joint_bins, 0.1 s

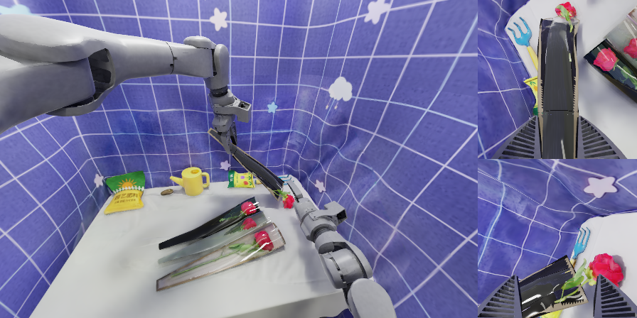R joints -76 4 0 -129 69 -15 -24, 582 -196 141, 97 4 -24, -21 -37 -91, 96. L joints -62 20 109 -65 -24 19 -70, 695 53 295, 30 -13 -95, -88 34 -33, 48. Base. Camera 43 26 619, 86 0 -51, 0 -100 0

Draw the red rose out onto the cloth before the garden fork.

128 129 127 128 128 129 128 204 129 130 128 129 127 125 128 9 128 128 128
